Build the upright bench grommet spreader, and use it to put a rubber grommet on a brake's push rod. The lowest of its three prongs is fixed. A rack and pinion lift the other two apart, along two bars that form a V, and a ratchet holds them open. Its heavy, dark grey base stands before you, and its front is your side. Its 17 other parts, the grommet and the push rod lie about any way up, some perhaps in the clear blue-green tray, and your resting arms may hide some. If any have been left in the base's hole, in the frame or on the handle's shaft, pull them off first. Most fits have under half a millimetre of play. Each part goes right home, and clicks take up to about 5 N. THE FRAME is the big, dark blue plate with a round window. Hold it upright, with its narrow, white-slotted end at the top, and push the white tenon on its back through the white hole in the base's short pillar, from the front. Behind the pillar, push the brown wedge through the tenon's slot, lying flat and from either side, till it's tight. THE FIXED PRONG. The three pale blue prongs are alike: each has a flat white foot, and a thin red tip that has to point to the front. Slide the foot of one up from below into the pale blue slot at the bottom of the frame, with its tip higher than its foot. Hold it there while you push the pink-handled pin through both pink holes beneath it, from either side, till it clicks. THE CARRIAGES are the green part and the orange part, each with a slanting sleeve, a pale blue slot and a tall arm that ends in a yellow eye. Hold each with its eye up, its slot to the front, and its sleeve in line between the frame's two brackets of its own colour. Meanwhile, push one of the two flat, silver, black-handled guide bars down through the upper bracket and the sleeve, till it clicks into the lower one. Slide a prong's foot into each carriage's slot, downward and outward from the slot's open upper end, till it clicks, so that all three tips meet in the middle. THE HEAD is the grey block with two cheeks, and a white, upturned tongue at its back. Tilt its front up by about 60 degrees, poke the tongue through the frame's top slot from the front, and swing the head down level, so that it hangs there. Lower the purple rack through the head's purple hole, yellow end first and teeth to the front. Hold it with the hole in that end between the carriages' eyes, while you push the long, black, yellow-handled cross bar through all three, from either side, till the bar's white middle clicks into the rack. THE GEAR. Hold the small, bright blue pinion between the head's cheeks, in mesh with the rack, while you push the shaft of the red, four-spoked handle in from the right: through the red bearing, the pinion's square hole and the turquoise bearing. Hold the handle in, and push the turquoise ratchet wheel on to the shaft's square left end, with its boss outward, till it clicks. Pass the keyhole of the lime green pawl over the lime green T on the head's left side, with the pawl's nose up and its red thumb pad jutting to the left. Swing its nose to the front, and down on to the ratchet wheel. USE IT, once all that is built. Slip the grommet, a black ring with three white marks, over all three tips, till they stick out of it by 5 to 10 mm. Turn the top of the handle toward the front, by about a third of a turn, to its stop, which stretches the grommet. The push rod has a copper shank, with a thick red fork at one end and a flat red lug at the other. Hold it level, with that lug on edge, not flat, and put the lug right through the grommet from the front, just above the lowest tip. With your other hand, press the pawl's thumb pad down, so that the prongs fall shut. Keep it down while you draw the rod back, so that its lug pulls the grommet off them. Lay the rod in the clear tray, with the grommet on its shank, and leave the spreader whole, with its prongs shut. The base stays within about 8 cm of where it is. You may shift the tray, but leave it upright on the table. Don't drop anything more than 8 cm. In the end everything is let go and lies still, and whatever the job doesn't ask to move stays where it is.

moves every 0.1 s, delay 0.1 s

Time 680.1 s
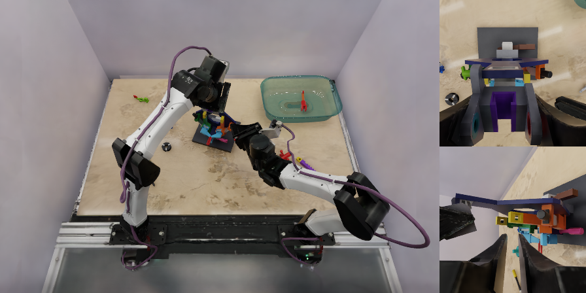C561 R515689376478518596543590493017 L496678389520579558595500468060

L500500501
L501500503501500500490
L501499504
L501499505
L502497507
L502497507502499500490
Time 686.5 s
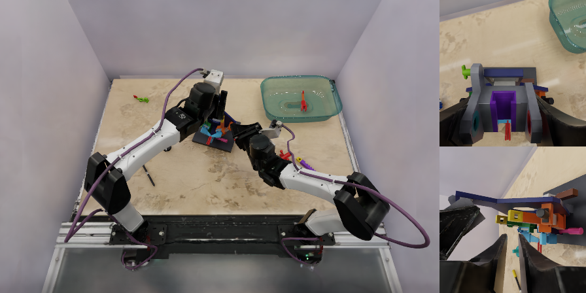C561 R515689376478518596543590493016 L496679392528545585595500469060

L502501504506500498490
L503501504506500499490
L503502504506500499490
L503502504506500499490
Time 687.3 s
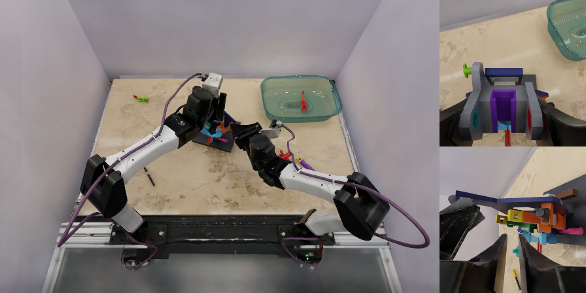C561 R515689376478518596543590493016 L496678393529537588595500469060

L503503504506500499490
L503503504506500498490
L503503504506500498490
L503503505506500498490
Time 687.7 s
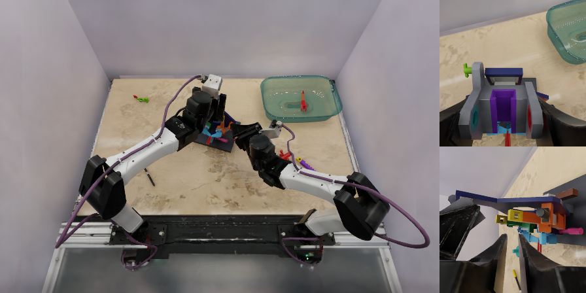C561 R515689376478518596543590493016 L497678393529533590595500469060

L503503504506500498490
L503504504506500498490
L503504504506500498490
L503504504506500498490
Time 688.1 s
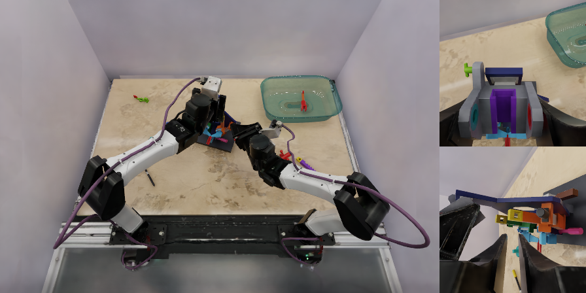C561 R515689376478518596543590493016 L497678393530529591595500469060

L502504504505500499490
L502504504503501499490
L502504504
L503505503
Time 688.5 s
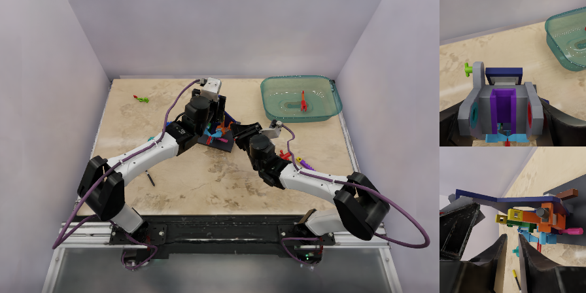C561 R515689376478518596543590493016 L497678393530526592595500469060

L504504502
L504504502
L504505502
L503504502
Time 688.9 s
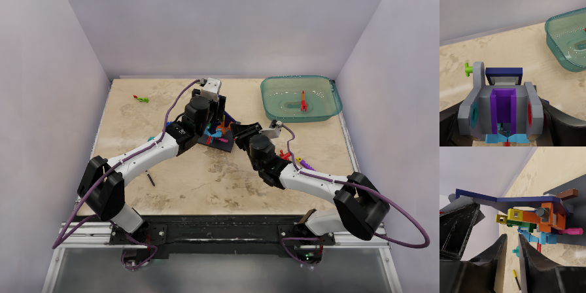C561 R515689376478518596543590493016 L497678393530525592595500469060

L503505502
L503505501
L503505501
L503505501
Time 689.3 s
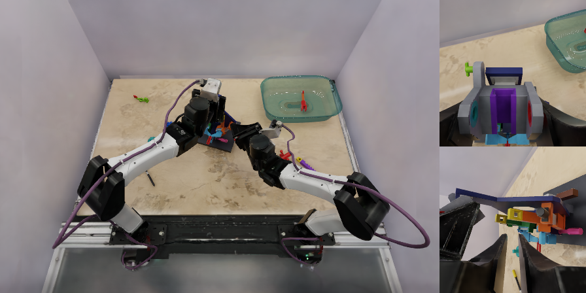C561 R515689376478518596543590493016 L497678394530524592595500469060

L503505501
L503505500
L503505500
L502504500498501501490
L503504500497501501490
L502504500496501501490
L502504499495501502490
L502504499494501502490
L502503499493501503490
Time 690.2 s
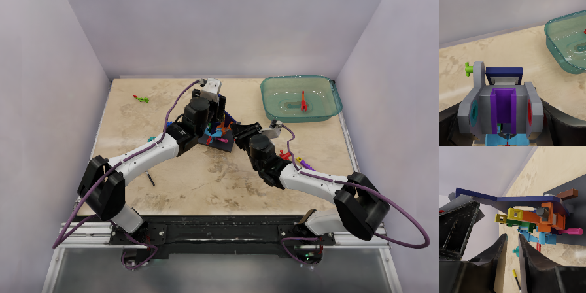C561 R515689376478518596543590493016 L497678394530524592595500469060

L501504499492501503490
L501503499492500503490
L500503498492500502490
L500503498491500502490
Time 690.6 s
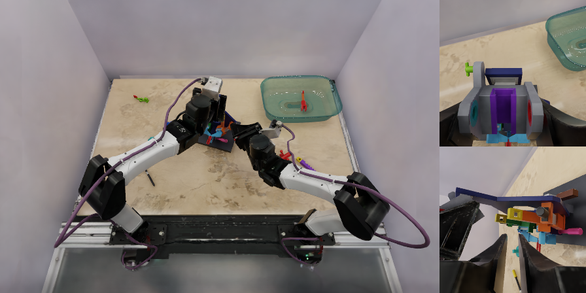C561 R515689376478518596543590493016 L497678394530527592595502469060

L499503498491500501490
L499503497491500501490
L498504497491500501490
L498503497491500501490
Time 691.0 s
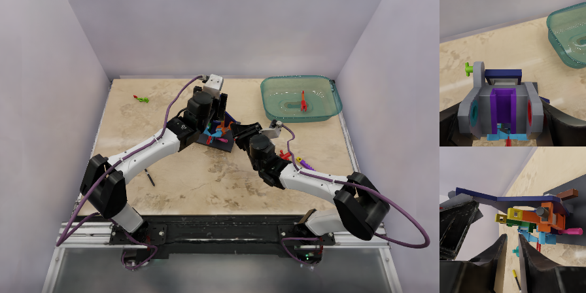C561 R515689376478518596543590493016 L497677394529531591595502469060

L498503497491500502490
L497503496491500502490
L497503496491500501490
L497503496491501501490
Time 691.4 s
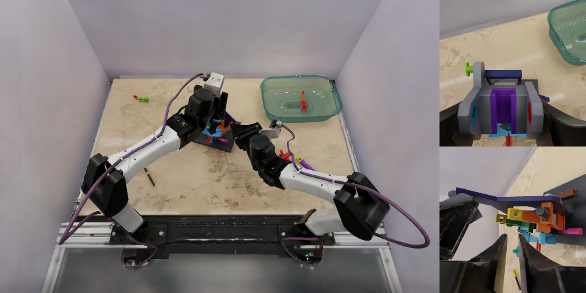C561 R515689376478518596543590493016 L497677394528534590595502469060

L497503495490501501490
L497503495490500502490
L497502494490500502490
L497502494491500502490
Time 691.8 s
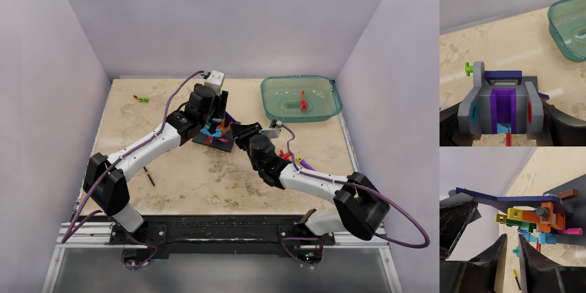C561 R515689376478518596543590493016 L497677394528538588595502469060

L496502494491500501490
L496502494491500501490
L496502493490500501490
L496502493490500502490
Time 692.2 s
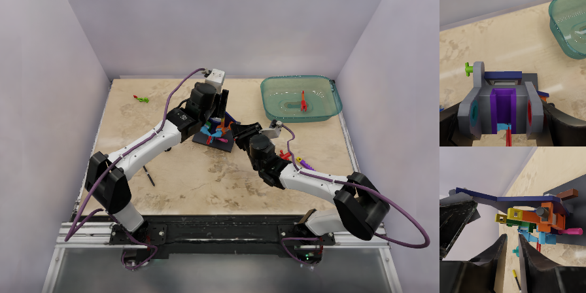C561 R515689376478518596543590493016 L497677394527542587595502469060

L496502492490500502490
L496502492491500502490
L496502492491500501490
L496501492490500501490
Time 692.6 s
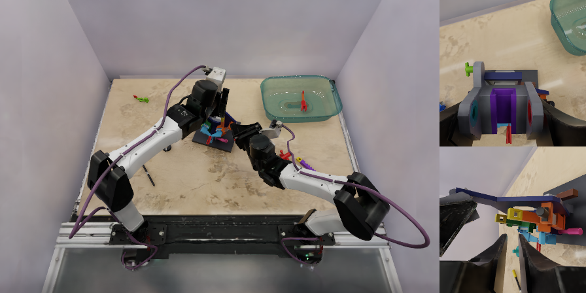C561 R515689376478518596543590493016 L497677394526546585595502469060

L496501491490500501490
L495501491490500502490
L495501491492500501490
L495501491493500501490
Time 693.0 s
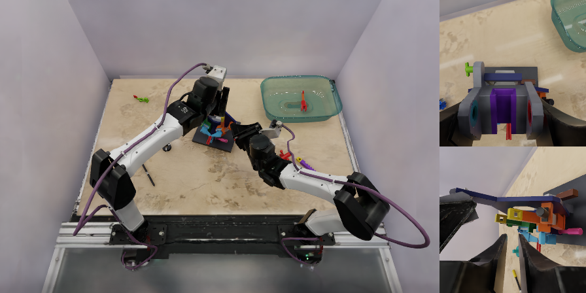C561 R515689376478518596543590493016 L497677394526549583595502469060

L496501491494500500490
L495501491494500500490
L496501492494500500490
L496501494496500501490
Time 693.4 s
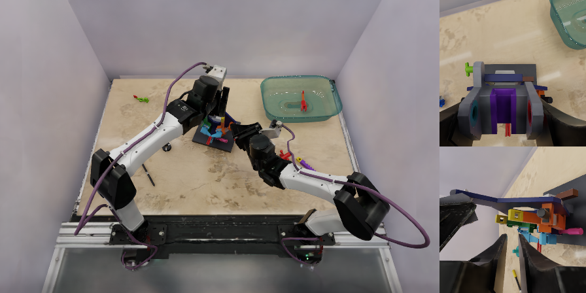C561 R515689376478518596543590493016 L497677393527552581595501468060

L497501495497500501490
L498501497
L499501498
hold
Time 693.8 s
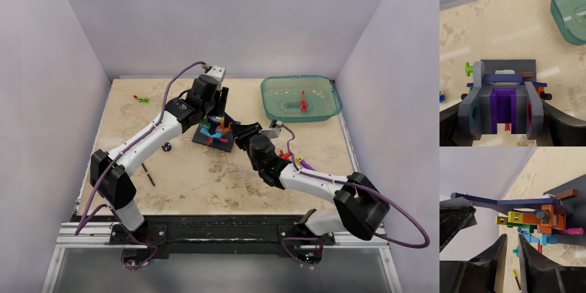C561 R515689376478518596543590493016 L497677392527554580595500468060

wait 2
L499500500
L499500500
L500499501499500501490
L500499502
L500499502
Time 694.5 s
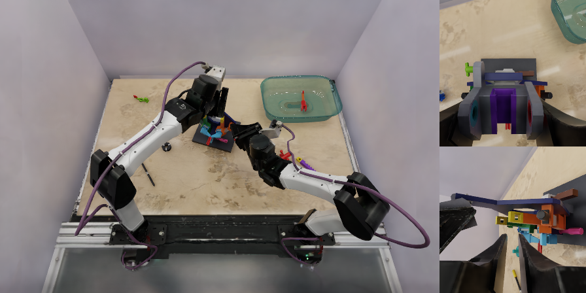C561 R515689376478518596543590493016 L496677392526555579595500468060

L501498503
L501498503
L501498503
L501498504
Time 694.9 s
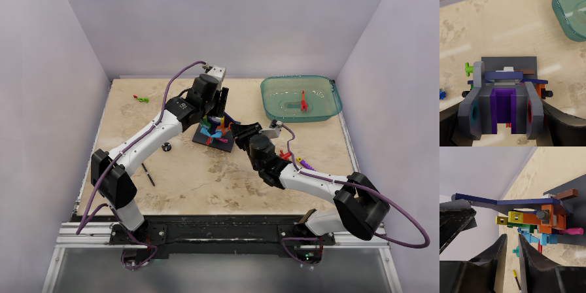C561 R515689376478518596543590493016 L496678391526556578595501468060

L501498504
L501498503
L501498503
L501498502
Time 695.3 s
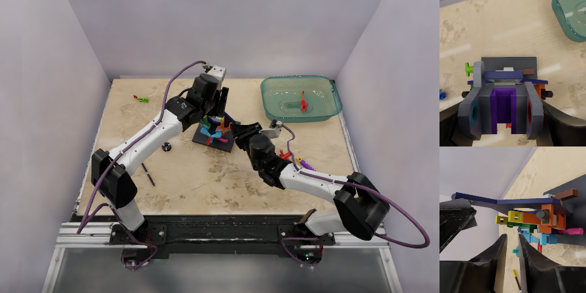C561 R515689376478518596543590493016 L496678392526556579595501468060

L501498502
L501498502
L501498502
L501498502
L501498502
L501498501
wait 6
L500498500501499500490
L500497499503498500490
L501497498504498500490
L501496498505497500490
L500498497506498500490
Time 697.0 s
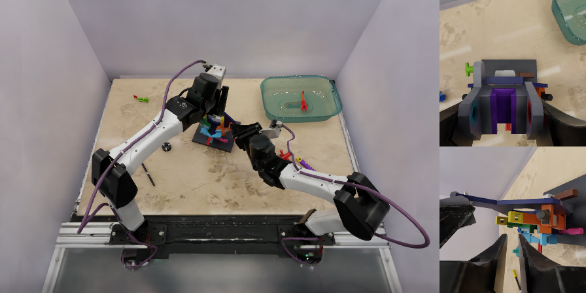C561 R515689376478518596543590493016 L496677393526555580595500469060

L500499496507499501490
L499499495506502502490
L498498494503504504490
L496498494499504505490
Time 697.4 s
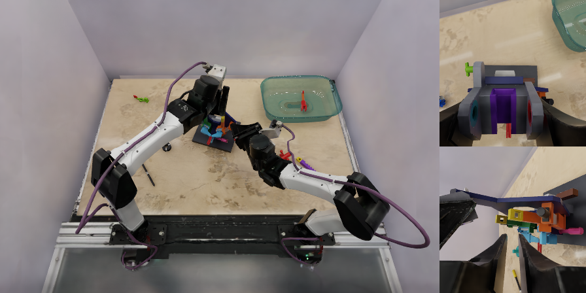C561 R515689376478518596543590493016 L497677394525551582595502470060

L496498495496504504490
L496498495494501503490
L499498495493499501490
L498499497495496498490
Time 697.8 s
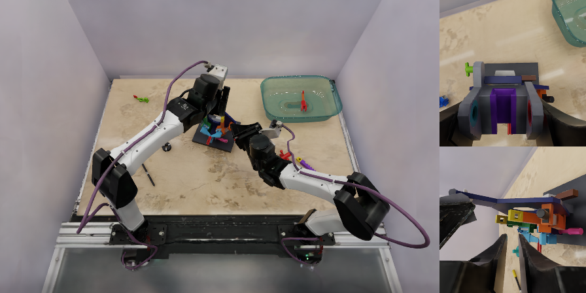C561 R515689376478518596543590493016 L497677394526553581595504468060

L498500497497494495490
L498499496500495493490
L498499497503496493490
L497499497504499493490
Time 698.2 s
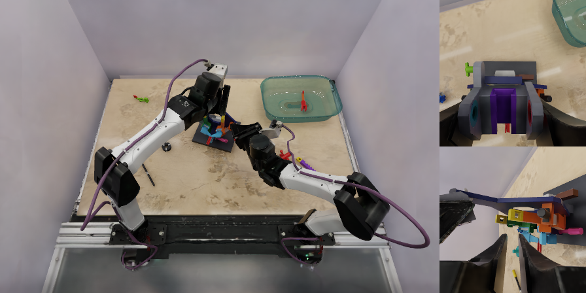C561 R515689376478518596543590493016 L498677394525555580595501470060

L497498496505502494490
L496498496502505496490
L496498496500507498490
L497498495497507500490
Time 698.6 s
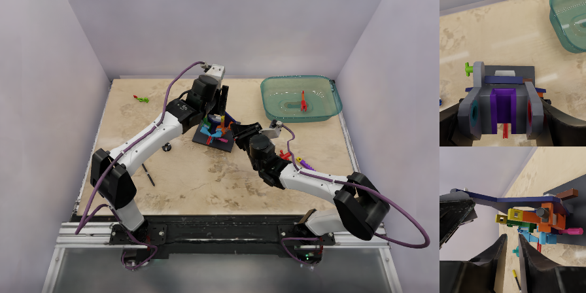C561 R515689376478518596543590493016 L497677394527551582595498470060

L498498495495505501490
L498498494495501502490
L498497494496498502490
L500498495500497502490
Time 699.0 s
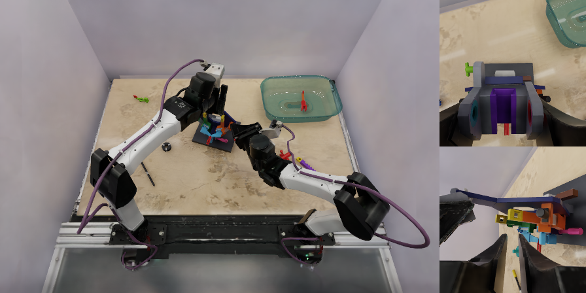C561 R515689376478518596543590493016 L497677394530553579594497466060

L500498494502497503490
L499498495502497502490
L500499495502498502490
L500499496
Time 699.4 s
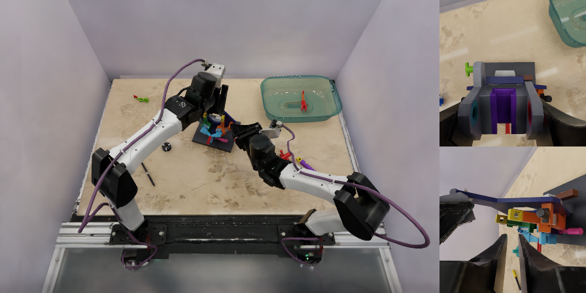C561 R515689376478518596543590493016 L497677394528554579595499468060

L500499496
L500499496
L500499496
L500499496
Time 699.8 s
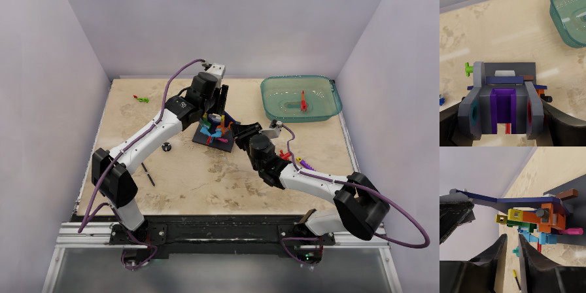C561 R515689376478518596543590493016 L497677394527554580595499468060

L499499497
L499499497
L499498498
L499497498
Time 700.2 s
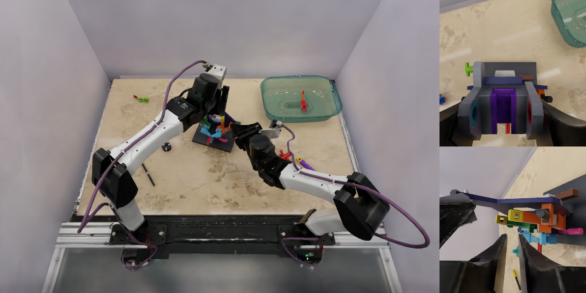C561 R515689376478518596543590493016 L497677394526553580595500469060

L499497498
L499497498
L499498498
L499498498
L499498499
L500498499
